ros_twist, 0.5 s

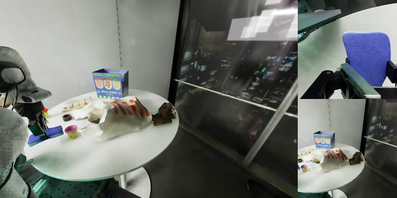R 235 -191 62, -5 -1 -100, 87 -50 -3, 57. Camera -321 -34 426, 34 -83 -43, -92 -39 4

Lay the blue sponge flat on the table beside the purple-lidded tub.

twist: {linear: {x: -0.001, y: 0.003, z: -0.053}, angular: {x: 0.01, y: 0.00, z: 0.01}}
gripper: {position: 0.017}
